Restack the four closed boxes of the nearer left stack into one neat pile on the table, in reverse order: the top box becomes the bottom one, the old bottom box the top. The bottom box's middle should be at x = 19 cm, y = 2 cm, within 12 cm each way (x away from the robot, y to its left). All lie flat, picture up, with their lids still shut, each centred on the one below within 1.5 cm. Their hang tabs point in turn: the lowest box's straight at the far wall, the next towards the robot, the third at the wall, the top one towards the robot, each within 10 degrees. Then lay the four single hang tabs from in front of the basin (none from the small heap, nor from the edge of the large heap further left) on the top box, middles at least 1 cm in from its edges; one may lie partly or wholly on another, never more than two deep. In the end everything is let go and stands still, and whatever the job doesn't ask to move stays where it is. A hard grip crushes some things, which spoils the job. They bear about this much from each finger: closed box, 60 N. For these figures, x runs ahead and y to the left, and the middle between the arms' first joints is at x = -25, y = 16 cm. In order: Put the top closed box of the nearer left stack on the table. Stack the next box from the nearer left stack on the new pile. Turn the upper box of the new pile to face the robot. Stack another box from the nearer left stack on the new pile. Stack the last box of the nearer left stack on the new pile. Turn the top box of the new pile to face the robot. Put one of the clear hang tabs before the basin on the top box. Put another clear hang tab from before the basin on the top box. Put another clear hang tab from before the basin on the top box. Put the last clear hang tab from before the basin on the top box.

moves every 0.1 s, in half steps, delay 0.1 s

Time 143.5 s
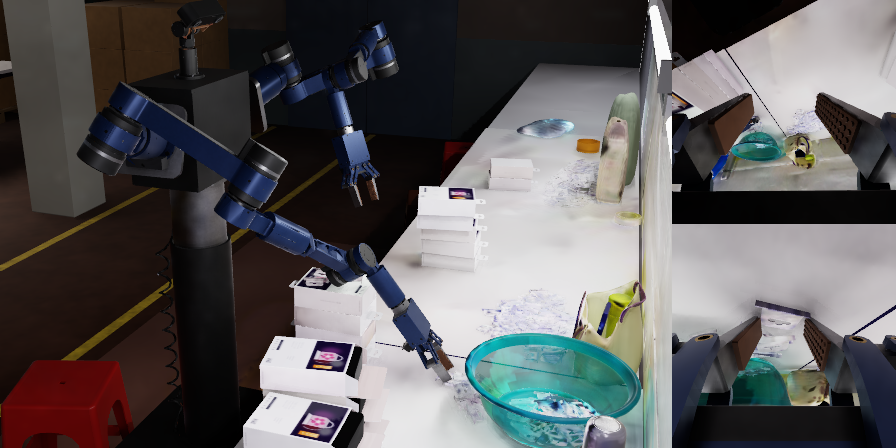C520 R565732642558581487523500597043 L522661735529593476565500576061

R500500500500500500494
R500500500500500500494
R500500500500500500495
R500500500500500500495
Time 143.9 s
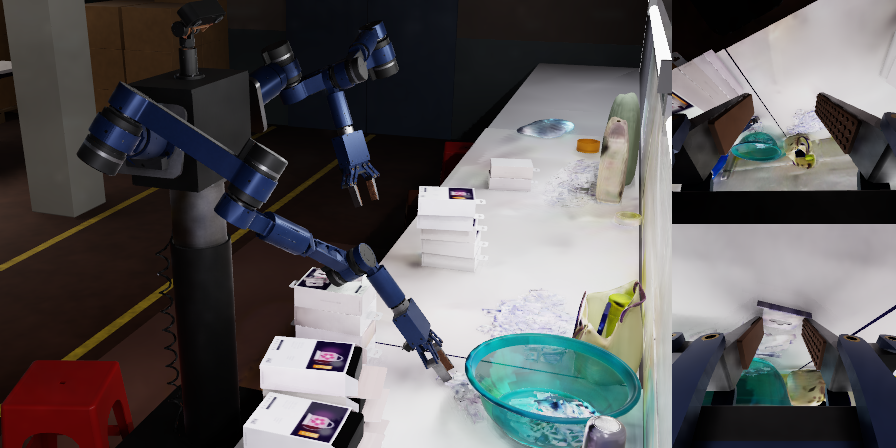C520 R565732642558581487523500597041 L522661735529593476565500576061

R500500500500500500507
R503492501
R508476504502498499500
R516450509502494499500
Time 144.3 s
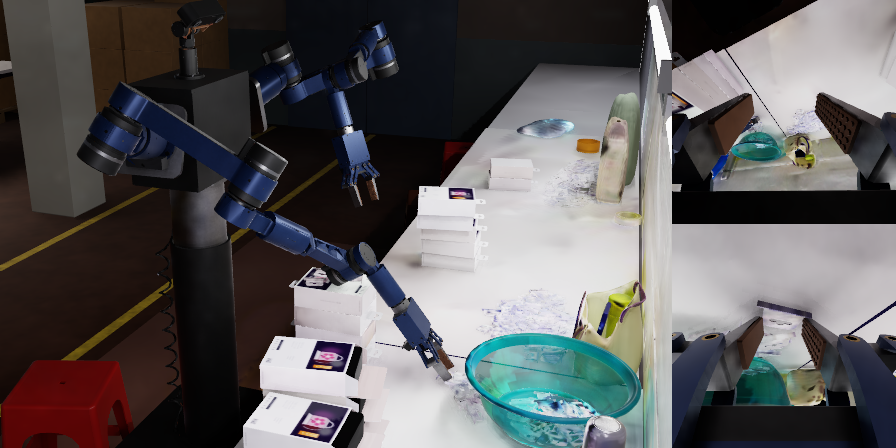C520 R565730643558581488522499598041 L522661735529593476565500576061

R521426511504492499500
R521404518505492496500
R516384520505490496500
R507370525503486497500
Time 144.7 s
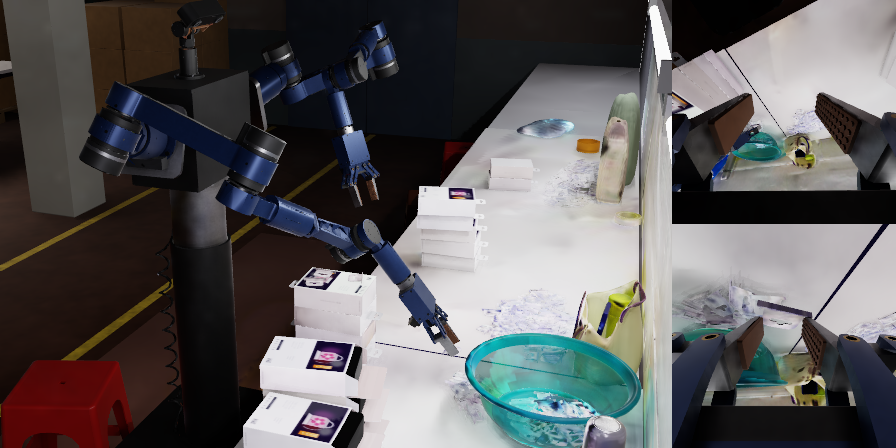C520 R569711647560580495515495599041 L522661735529593476565500576061

R497358527503484497500
R481352530504482499500
R462350531504480499500
R446354533501478497500
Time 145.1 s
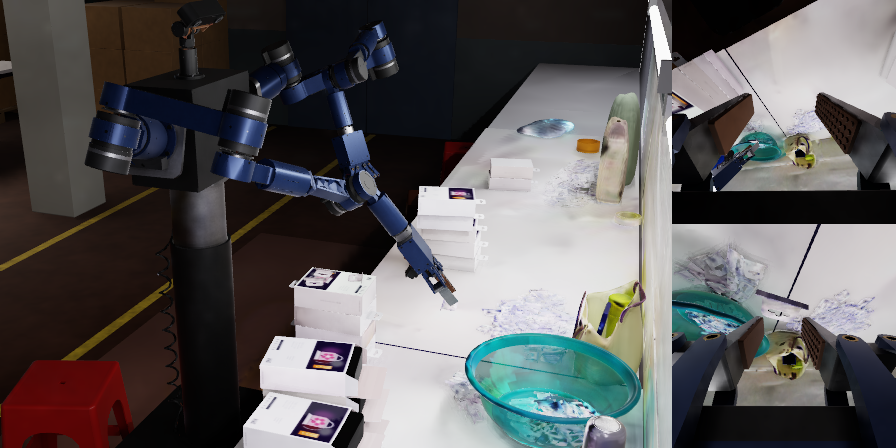C520 R564681655560580506501492600038 L522661735529593476565500576061

R428362531499476498507
R415374529499476498500
R500500500500500500500
R500500500500500500507
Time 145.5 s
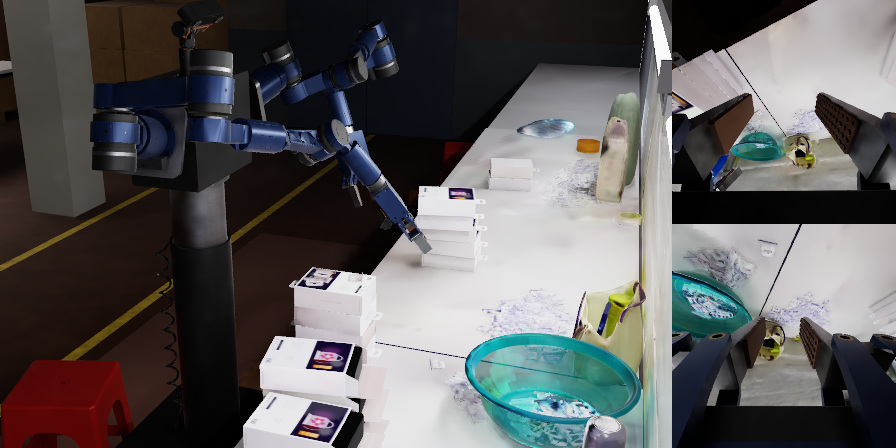C520 R555662658560579511491493599036 L522661735529593476565500576061

R468482516499492503500
R494478500
R502498499500500500507
hold
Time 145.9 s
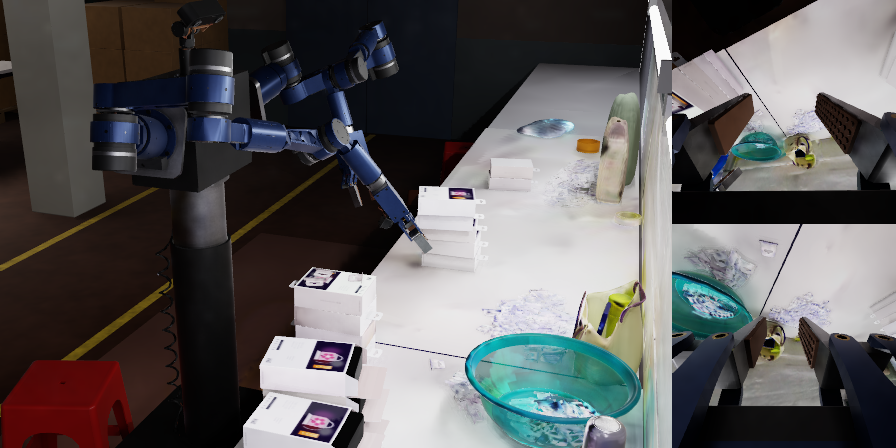C520 R551660660559580513487493599033 L522661735529593476565500576061

hold
R500500500500500500507
hold
R500504500500500500525
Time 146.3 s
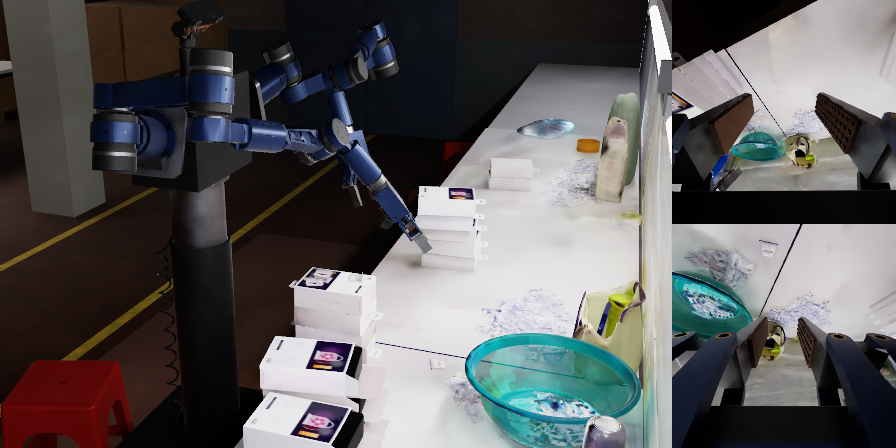C520 R551660660559580513487493599030 L522661735529593476565500576061

R500508500500500500526
R502508499500500500519
R502506499500500500505
R500506500
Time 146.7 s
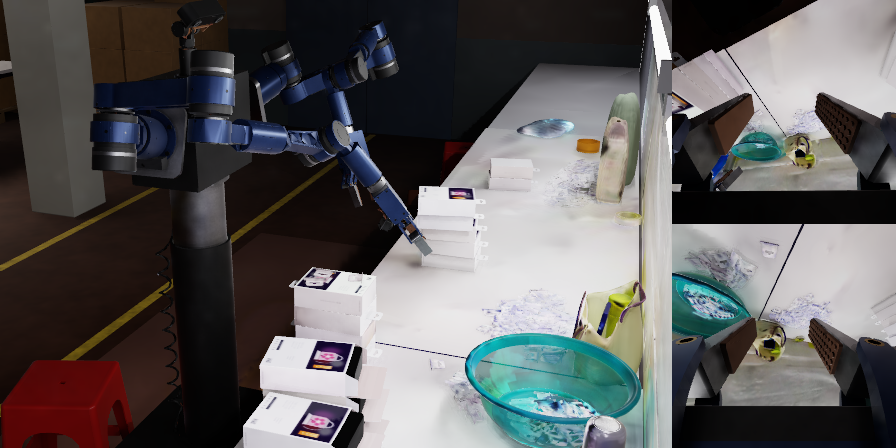C520 R551661660559580513488493599054 L522661735529593476565500576061

R500506500
R499504498
R500504500
R502506499
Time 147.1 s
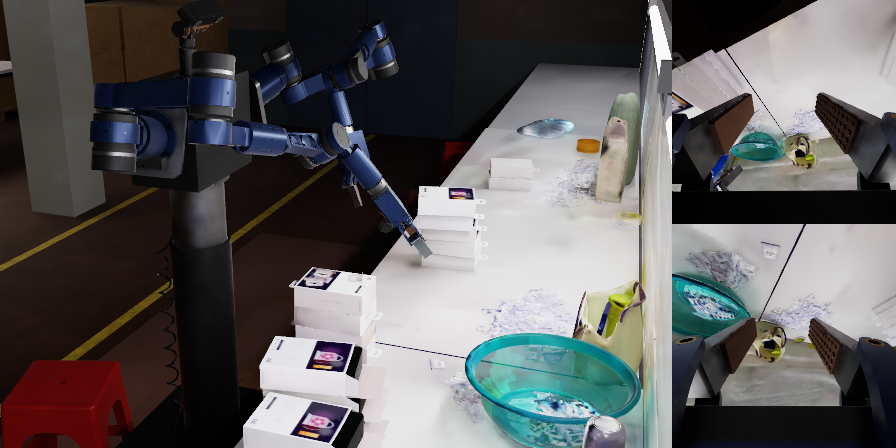C520 R551662659559580513487494599054 L522661735529593476565500576061

R502506499
R500504500
R500504500
R500504500
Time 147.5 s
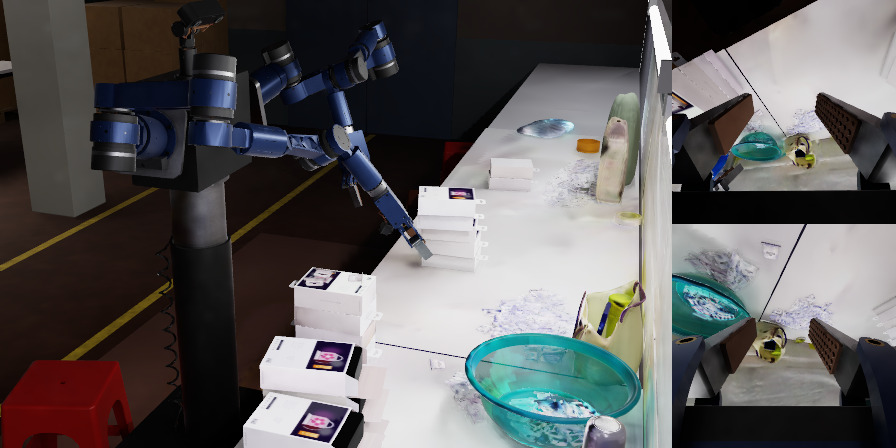C520 R551663659559580513487494599054 L522661735529593476565500576061

R500504500
R500506500
R502506499
hold
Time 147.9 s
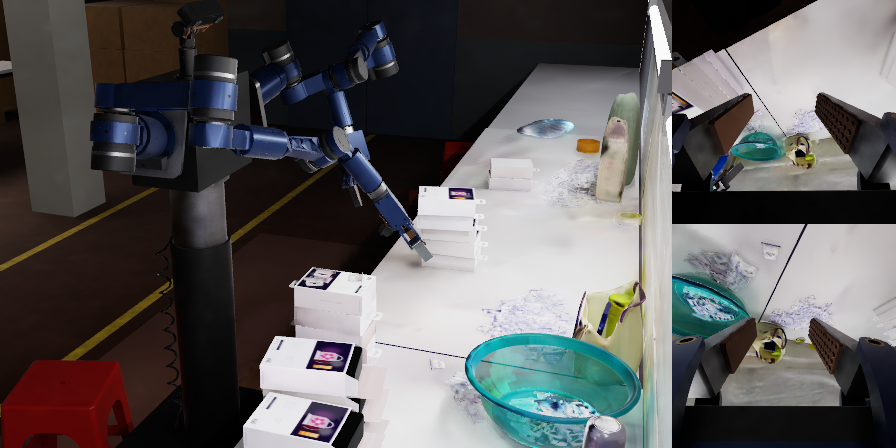C520 R551664659559580513488494599054 L522661735529593476565500576061

hold
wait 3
R504508500
R518532498499502503500
R533564496499504503500
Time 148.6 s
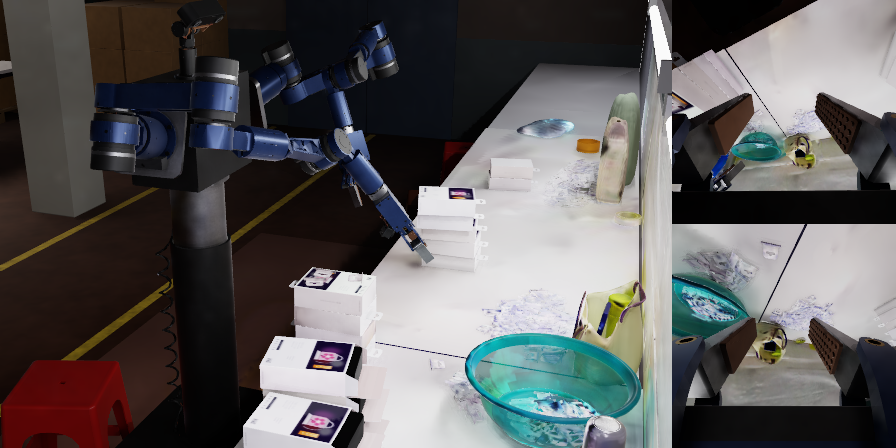C520 R553667659558580512489494599054 L522661735529593476565500576061

R541594495499506503500
R542620493497506503500
R534638494496504506500
R521652492496504506500
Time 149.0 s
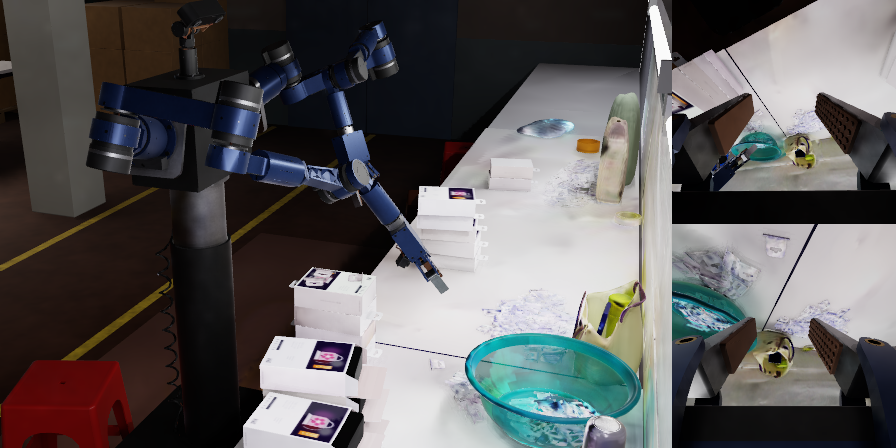C520 R563690656557582508493496600054 L522661735529593476565500576061

R506652493496504506500
R492644495495502508500
R484626497494502507500
R481596501
